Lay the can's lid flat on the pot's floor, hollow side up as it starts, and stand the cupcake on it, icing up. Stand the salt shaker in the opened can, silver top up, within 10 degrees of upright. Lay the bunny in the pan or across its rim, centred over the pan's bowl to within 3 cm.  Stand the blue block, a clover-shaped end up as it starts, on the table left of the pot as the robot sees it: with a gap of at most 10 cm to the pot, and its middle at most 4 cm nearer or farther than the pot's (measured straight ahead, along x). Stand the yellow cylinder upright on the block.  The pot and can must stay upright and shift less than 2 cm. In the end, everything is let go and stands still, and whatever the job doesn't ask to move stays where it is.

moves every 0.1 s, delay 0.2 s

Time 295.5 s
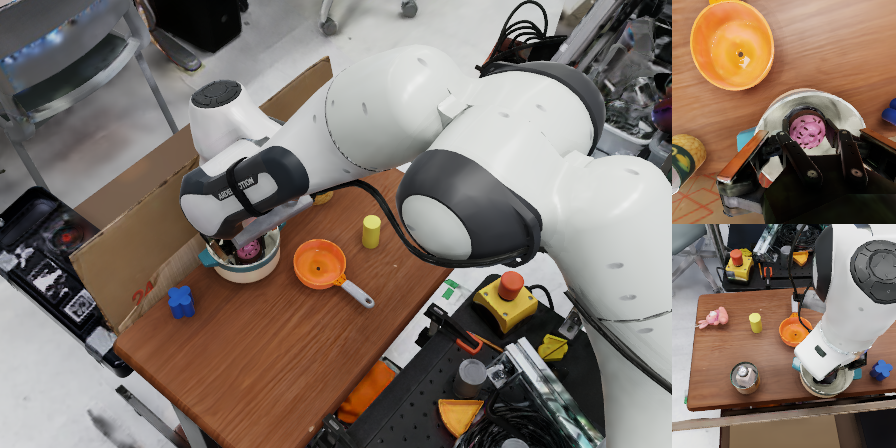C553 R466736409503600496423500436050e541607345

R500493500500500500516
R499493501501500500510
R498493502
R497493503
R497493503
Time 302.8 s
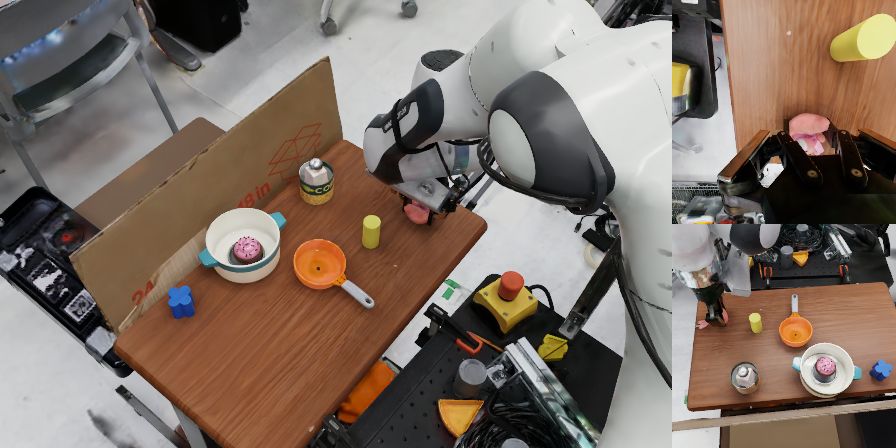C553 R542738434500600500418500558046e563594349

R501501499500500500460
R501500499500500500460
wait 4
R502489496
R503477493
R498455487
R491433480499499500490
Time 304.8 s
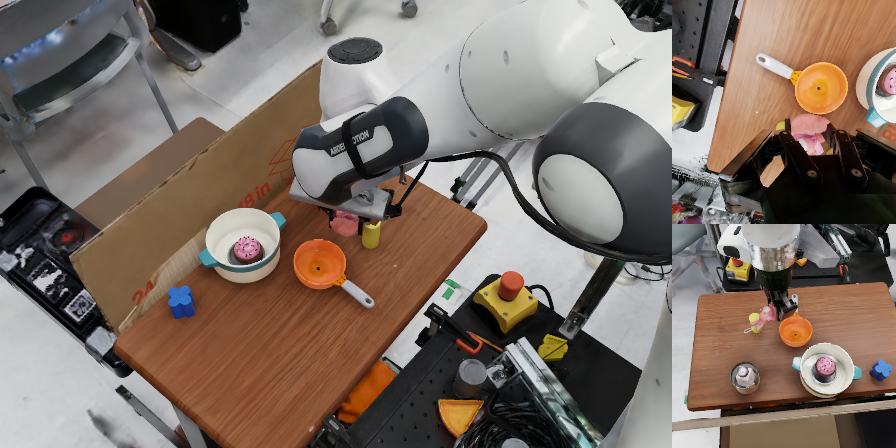C553 R506718408499600498403499525044e564584331

R483537485502492498490
R495535493502496498490
R500521499
R500508500
hold
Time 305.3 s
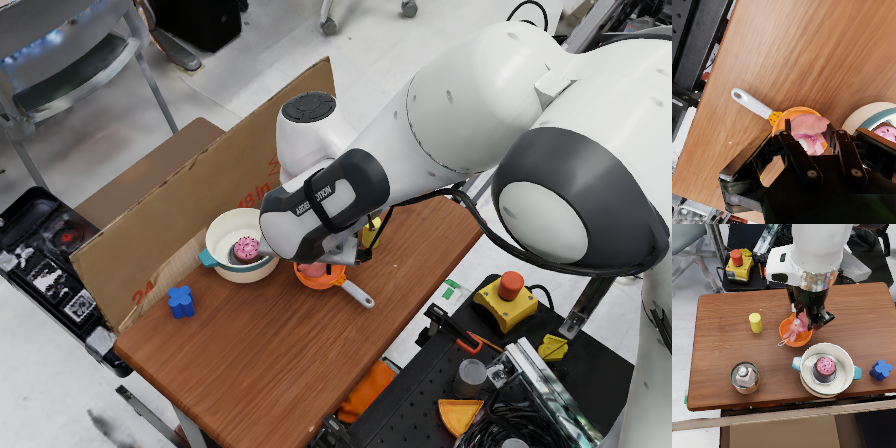C553 R496730397500600499401500512044e556588331

R498494500
R498494500
R498494500
R499494500
R500494499
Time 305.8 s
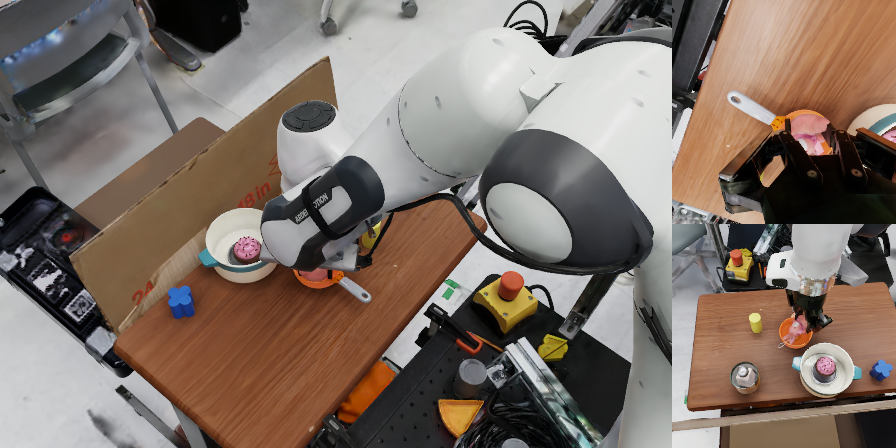C553 R496732397500600499401501512044e555589333

R501495500
R502496499
R503498499
R503499498
R503500498
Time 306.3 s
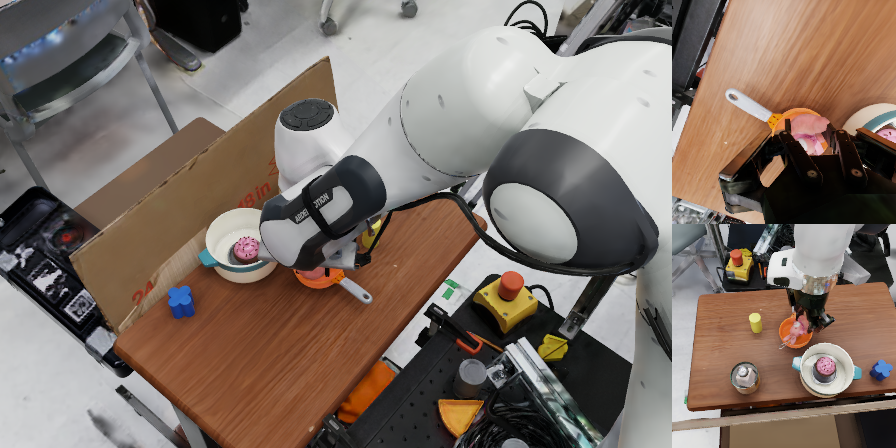C553 R495731398500600501401500511044e555589332

R503501498
R502500498
R501500498
hold
hold
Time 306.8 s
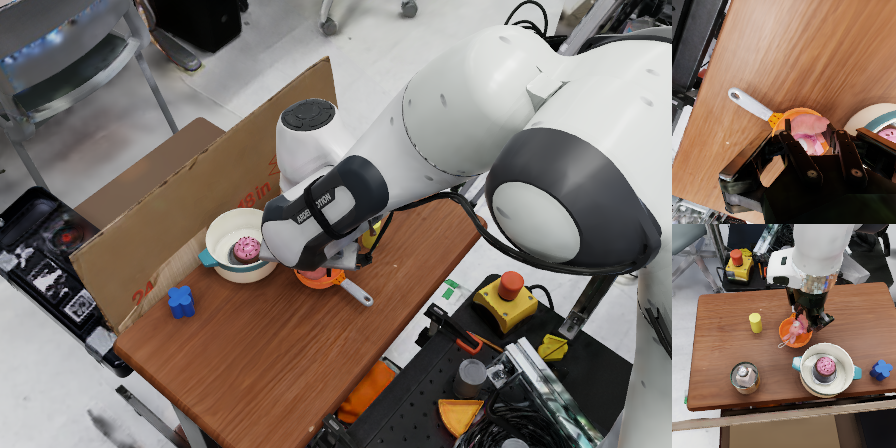C553 R495731398500600500401500511044e556589332

hold
hold
hold
R501500500500500500520
R500500500500500500520
R500500501500500500520
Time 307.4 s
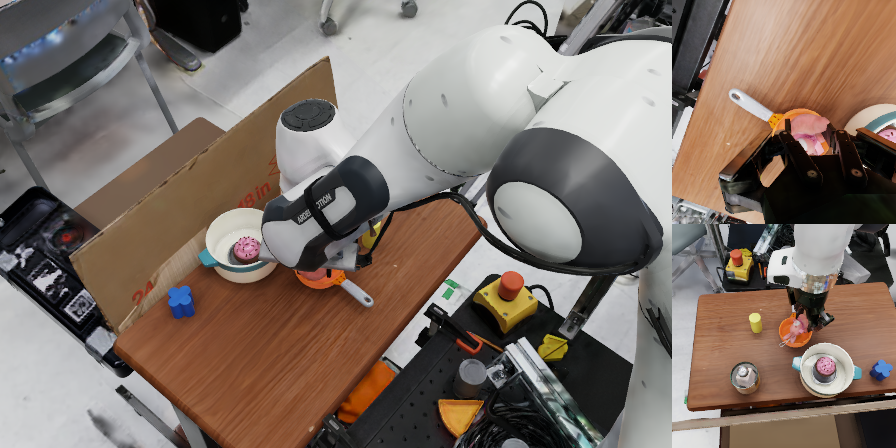C553 R495731397500600500401500512044e556588332

R500500501500500500513
R500500501500500500505
hold
hold
hold
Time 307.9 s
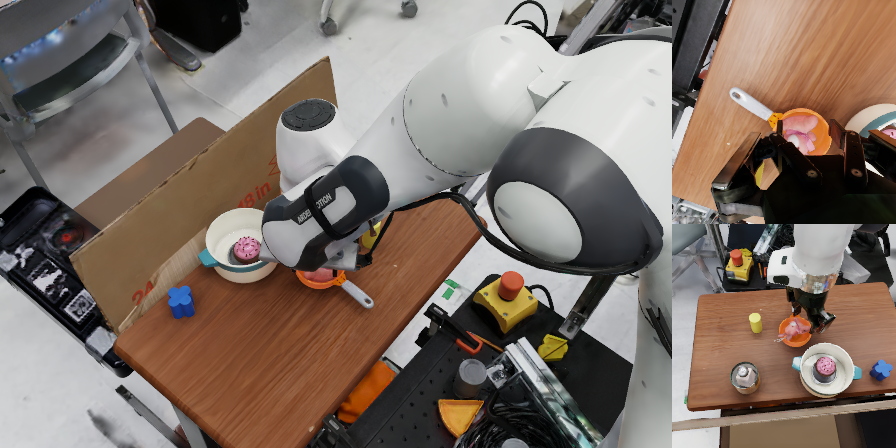C553 R496731397500600500401500512064e556588332

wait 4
R504490499
R507479498
R518466511500499500500
R529457524500498500500
R544463540500497501524
R553474550500495501524
R552490550500495500522
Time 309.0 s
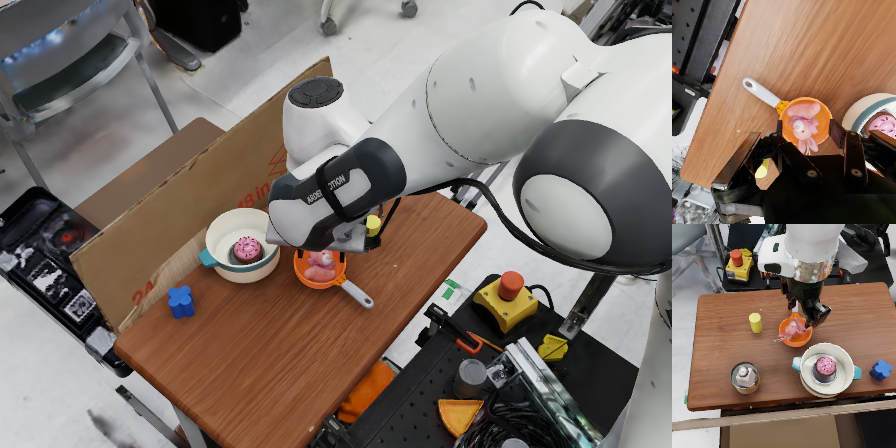C553 R500722401501600500401501511065e561585330

R546502545500495500513
R529512531499496500500
R515519521499496500500
R502518512499497500500
R494516508
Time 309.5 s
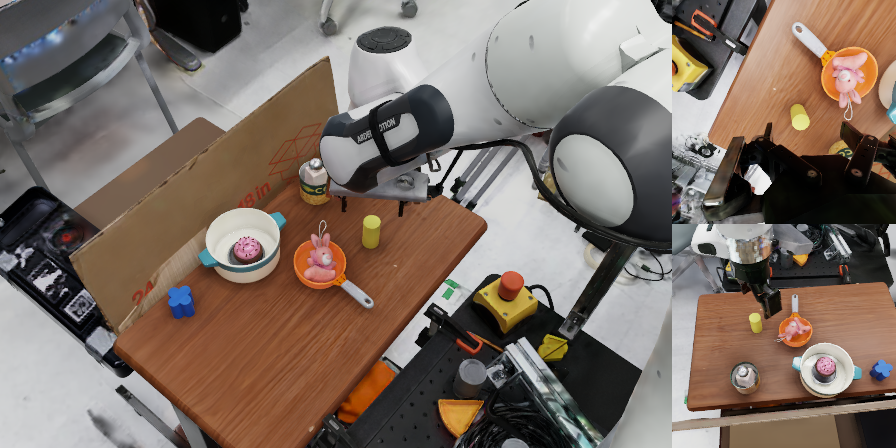C553 R520717417501600500400501508088e568583333

R491511507
R491508507
R491507507
R491507506
R492507506
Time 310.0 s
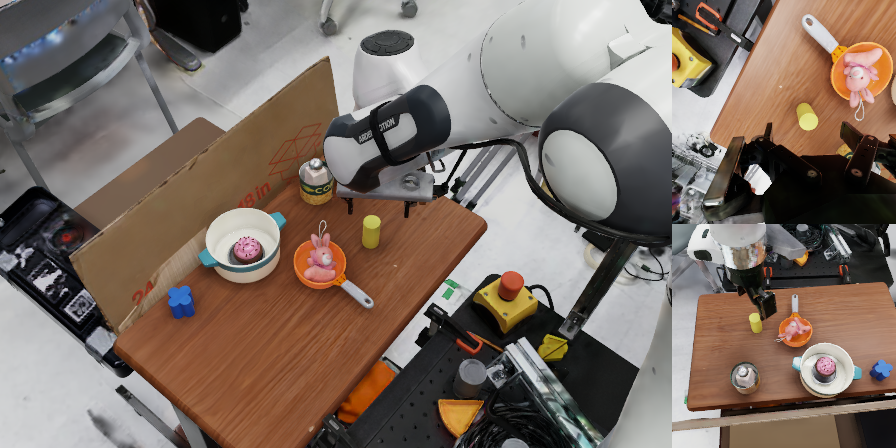C553 R521720418502600499400502507088e567585335

R493506504
R496504503
R498501501
hold
R501498500
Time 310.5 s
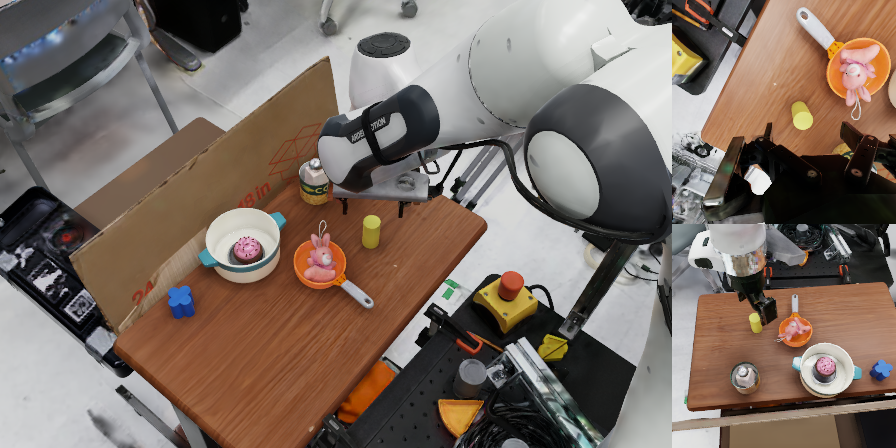C553 R519722420501600499400501506088e565586336

R502498500
R502498499
R501498499
R501498498
R500498498
R501498498
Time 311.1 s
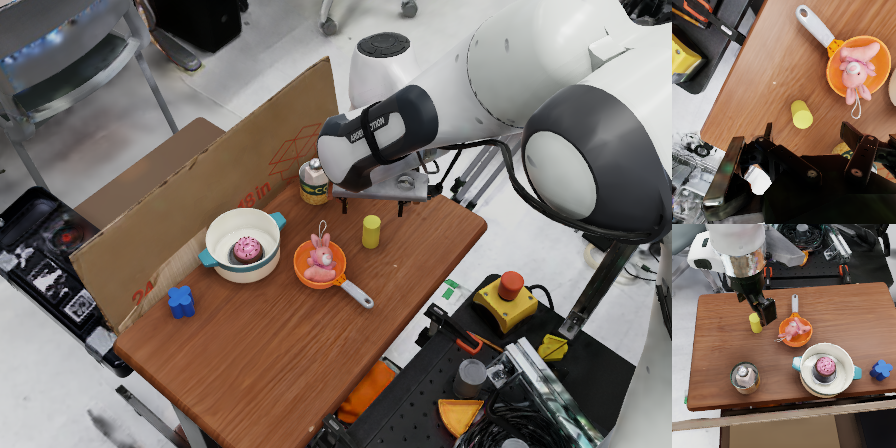C553 R519721420500600500400500506088e565586336

R501498498
R501498498
R501498498
R501499498
R501499498
R501500498
R501500498
R501500498
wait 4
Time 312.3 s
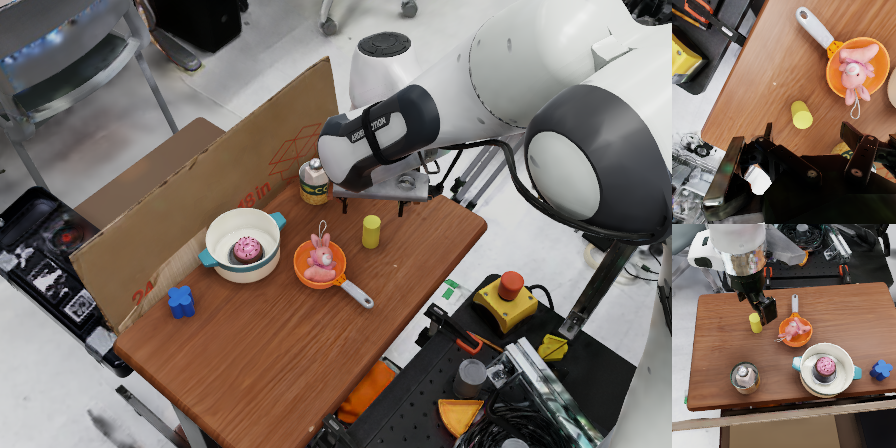C553 R519721420500600500400500506088e565586336

hold
R498513503
R497525505
R498535503
R500542501
R499535501
R499524503
R497513505
R496507506
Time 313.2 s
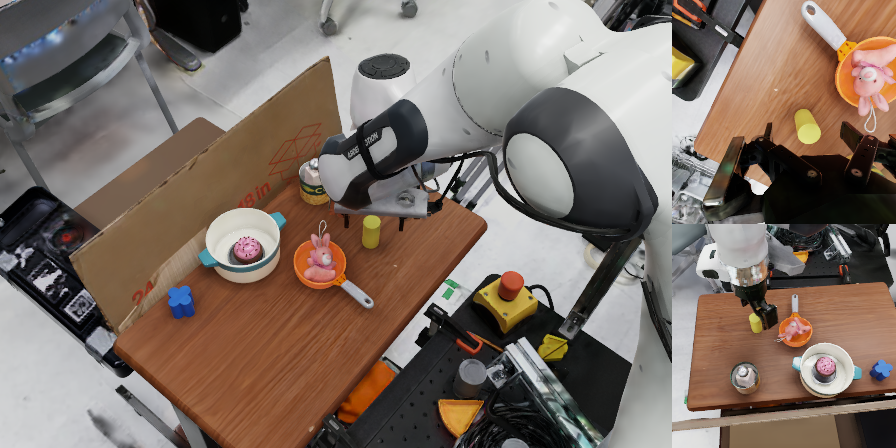C553 R520730418501600499400501506088e562589339

R496505506501500501460
R496505506501500501460
R497506505501500501460
R498506504500500501460
R499504504500500500460
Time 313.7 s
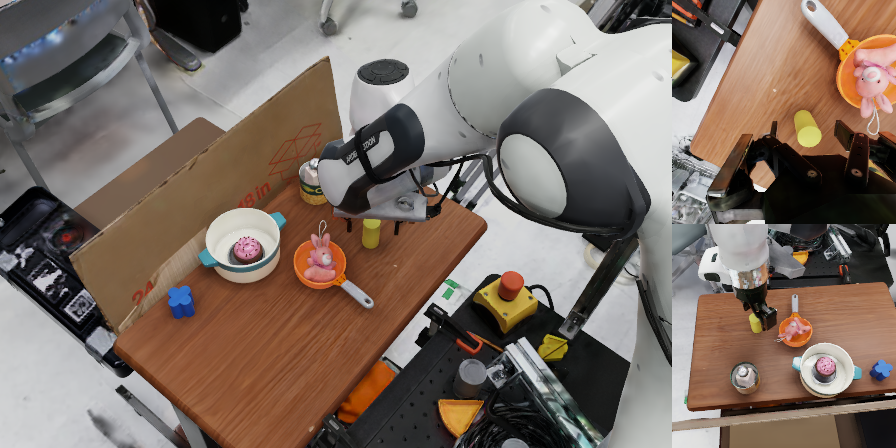C553 R520731418501600500400501506072e561589340

R499502503500500500460
R499500502500500500460
R499499501500500500461
R500499500500500500470
R500500499500500500470
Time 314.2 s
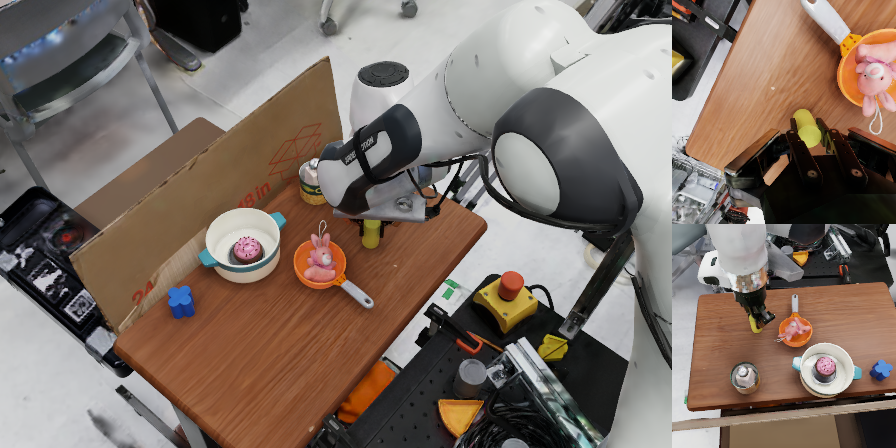C553 R519733420500600500400500506030e561590341

R501500499500500500470
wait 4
R502487496
R504474493
R491452487500497500490
R480432481499495499490
R457433473499487499490
R438442469500482498490
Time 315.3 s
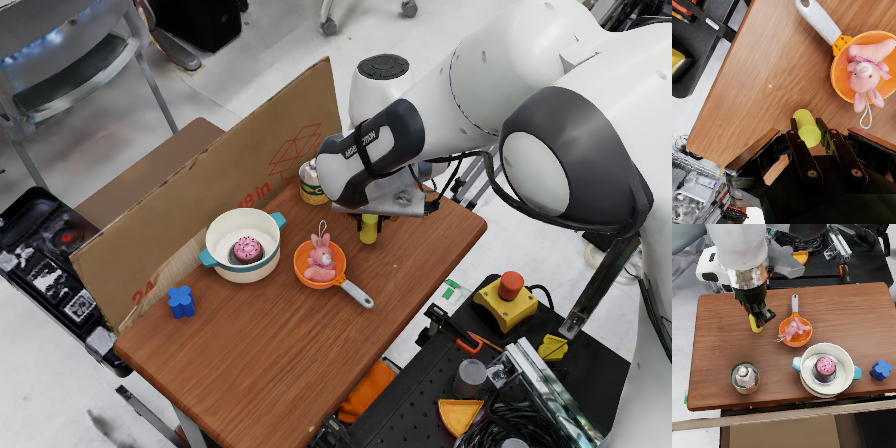C553 R517728419499600500400499505030e562589339

R426463463501476498490
R423481461501471497490
R424492462501467496490
R425497466501464495490
R424499470501464495490
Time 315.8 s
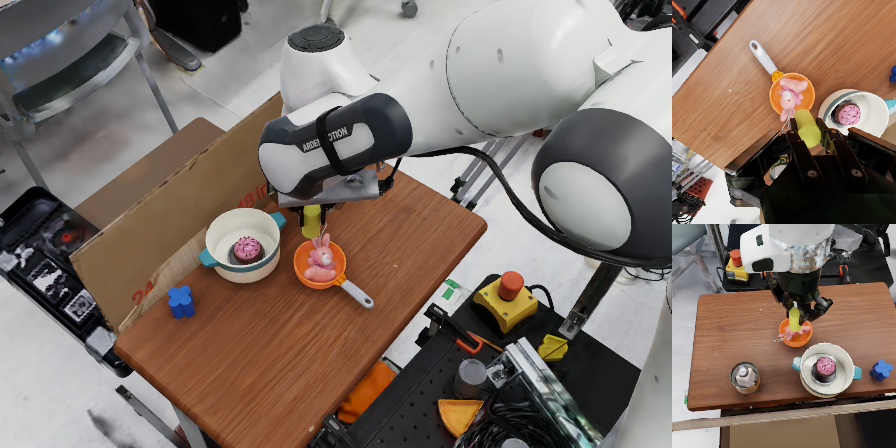C553 R491710406496600500402496478030e562585331

R422500472502464496490
R422504473502466496490
R421507473502468496490
R430517478502474496490
R438525484502480496490
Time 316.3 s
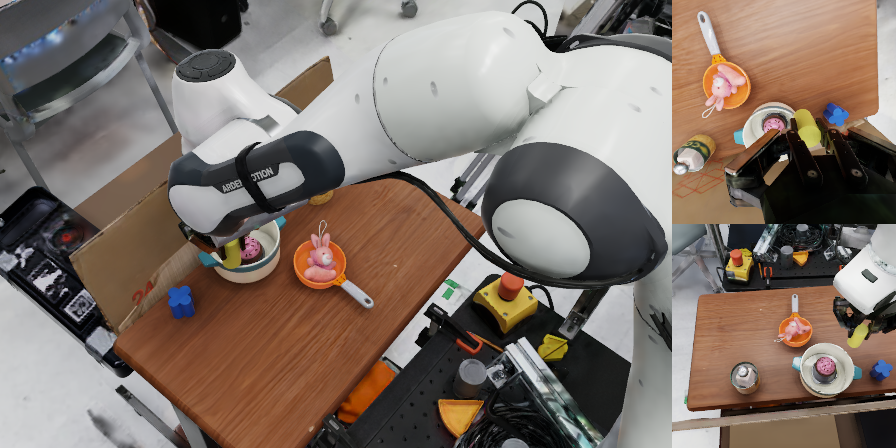C553 R461709391496600498422496438030e551590331

R456531494503487496490
R470533502503492496490
R486526506503495496490
R496518506503497497490
R500508506503498497490
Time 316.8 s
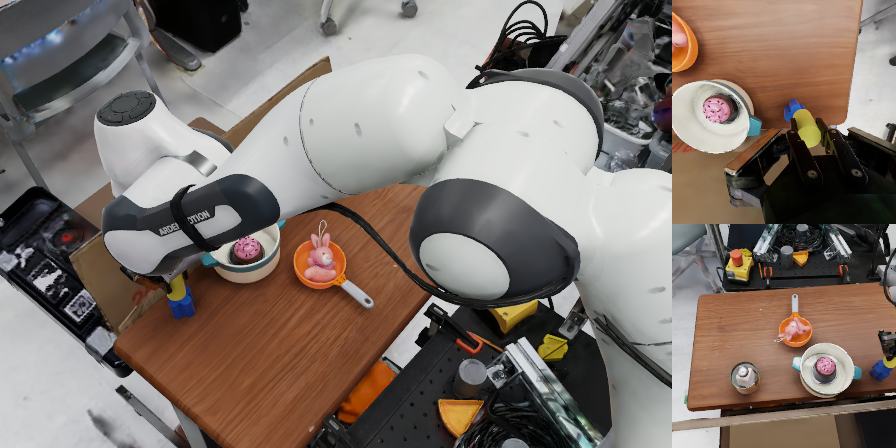C553 R442719382498600497436496423030e539601333

R500501506504499498490
R500498506504499498490
R500497506504499498490
R500498506504499498490
R501498505504499498490
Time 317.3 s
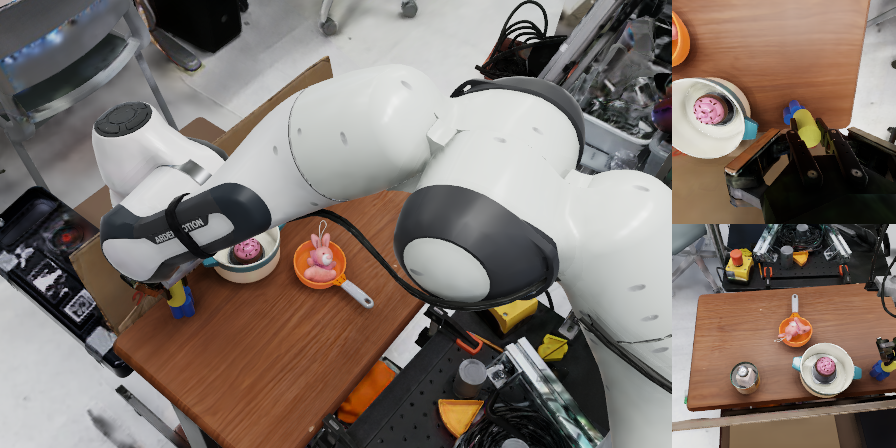C553 R441722383499600497437497422030e537604335

R501499504503500498490
hold
hold
hold
hold
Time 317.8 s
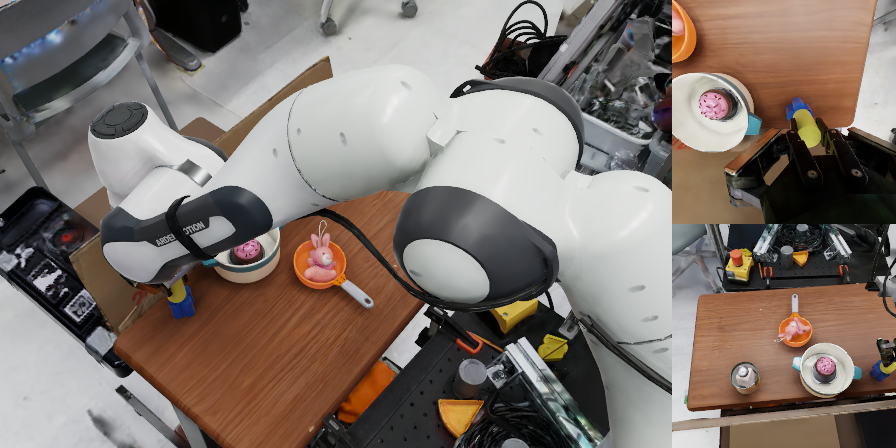C553 R441722384500600500438500421030e537604334

hold
hold
hold
hold
hold
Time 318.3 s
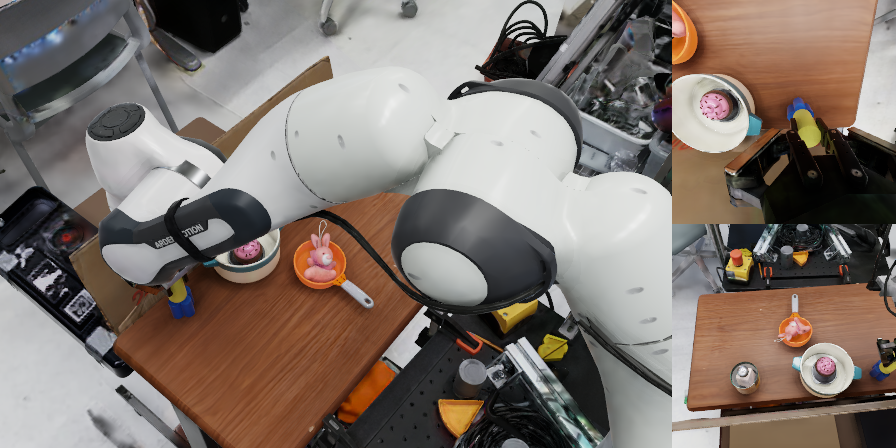C553 R441722384500600500437501422030e536604334

hold
R501504500
R502509500
R502508500500500501520
R502506501500500501520
R501504501500500501520
R501504501500500501514
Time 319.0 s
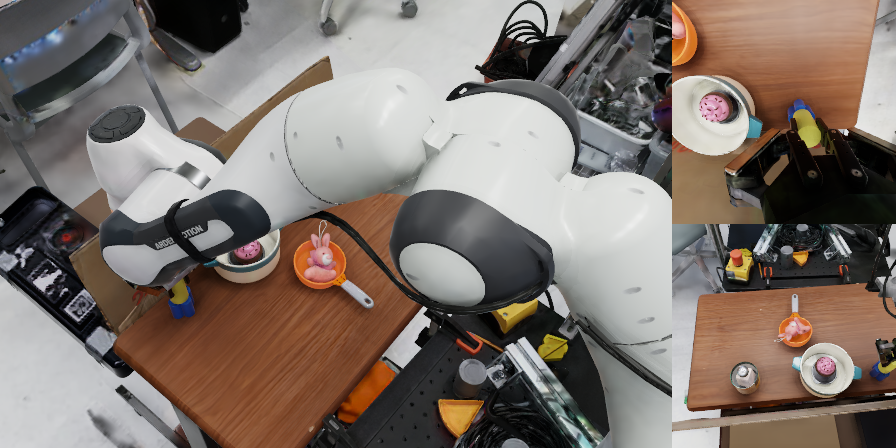C553 R442723384501600500437501422033e536604334

R500503501500499501506
hold
hold
hold
hold
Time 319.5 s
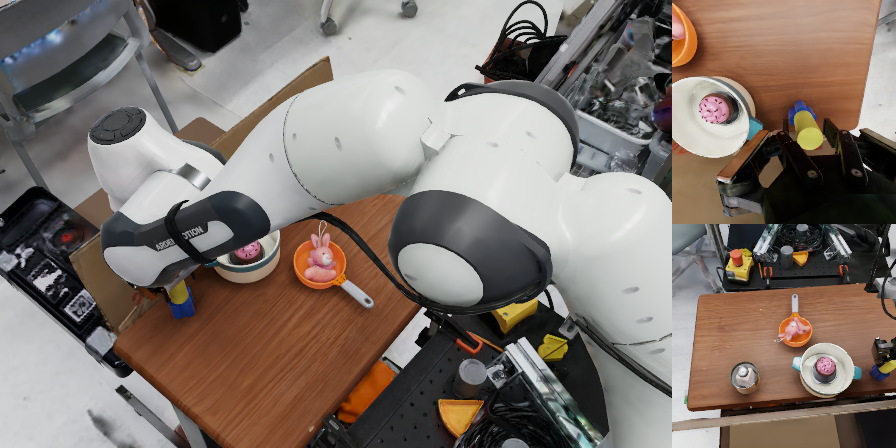C553 R442724384502600500437501422050e536605334

hold
hold
hold
R505486497
R507472495
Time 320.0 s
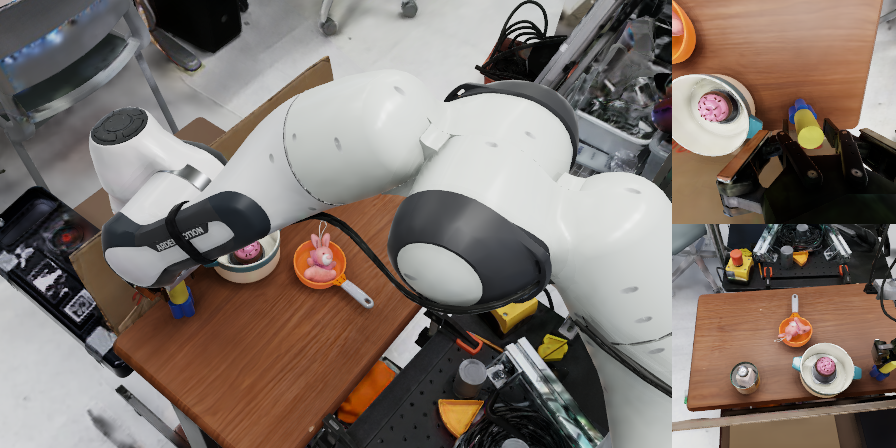C553 R441724385501600500438501422050e536604334

R514448490499500500538
R522428486499500500538
R536428478499500499536
R547435471498500499527
R549455469498500499518
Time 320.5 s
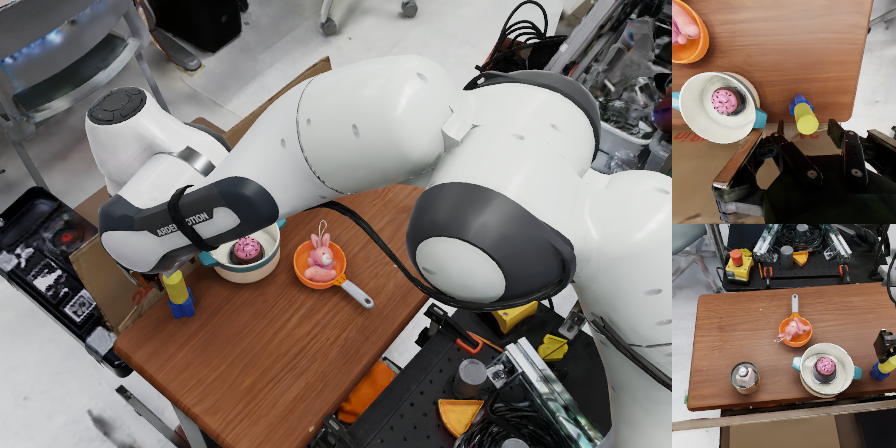C553 R442713385499600501438501422066e540599332

R546471471498501498509
R534484477
R522492484
R513495489
R508496492
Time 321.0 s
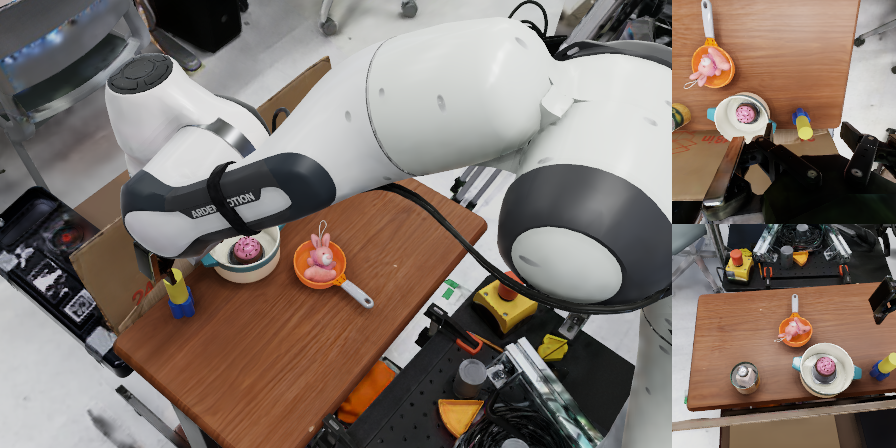C553 R454699378500600502438501421088e553588325

R505496493
R504495494
R504495494
R503495495
R503497496
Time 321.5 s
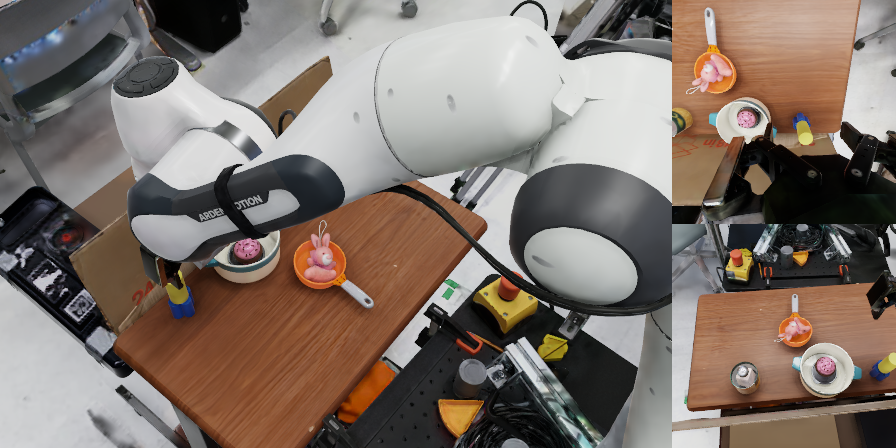C553 R456699377500600501438501421088e554586324

R501499497
hold
hold
hold
hold
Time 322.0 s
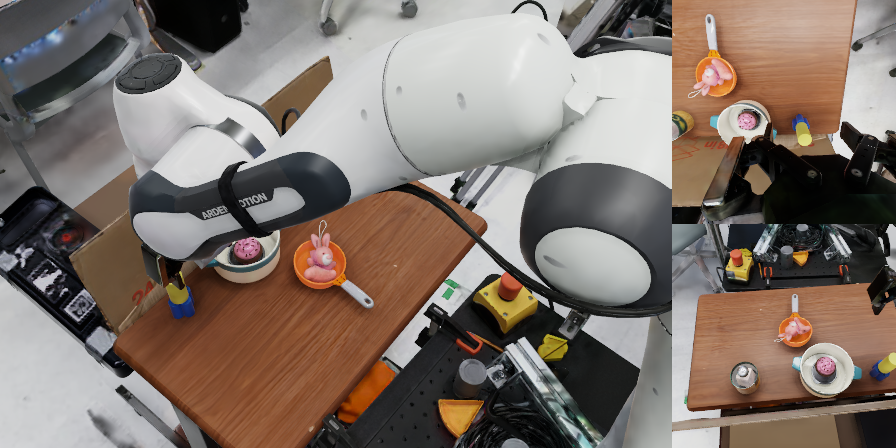C553 R457697376501600500438501422088e555586324

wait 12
R498499501
R498499501
R499499501
hold
hold
hold
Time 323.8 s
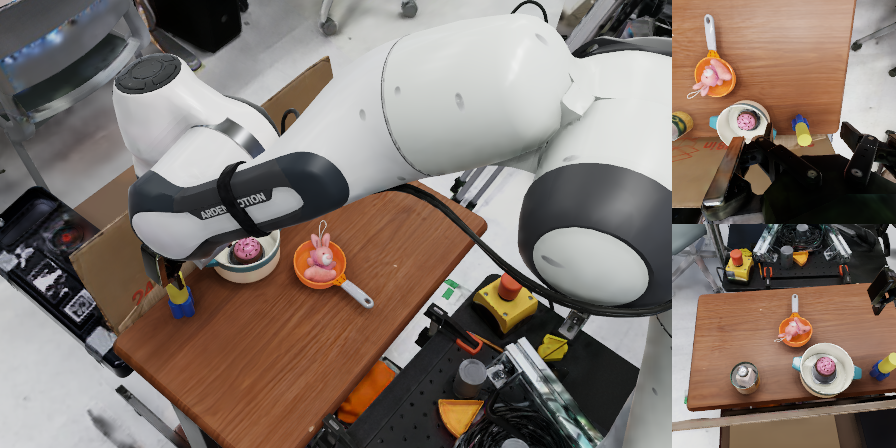C553 R457698376501600500437500422088e555586324

hold
hold
hold
hold
hold
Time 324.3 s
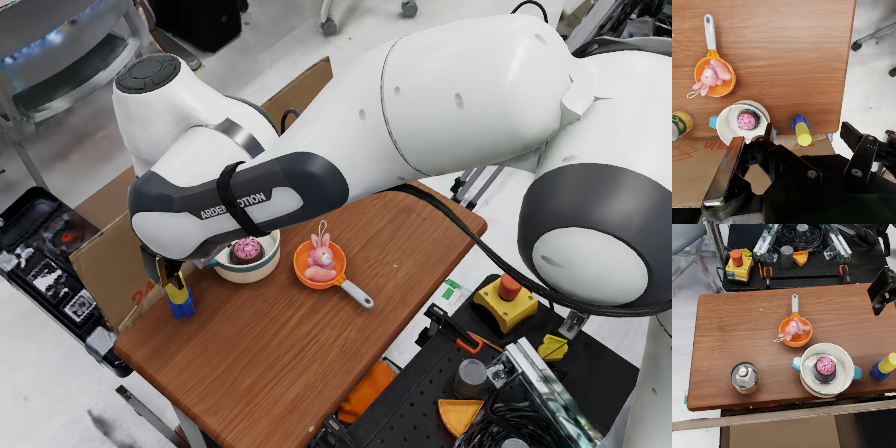C553 R457698376501600500437500422088e555586324

hold
hold
hold
hold
hold
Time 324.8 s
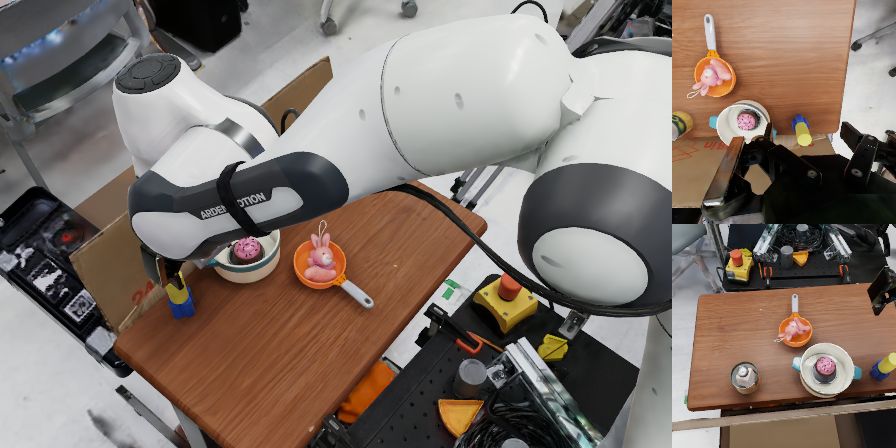C553 R457698376501600500437500422088e555586324

done
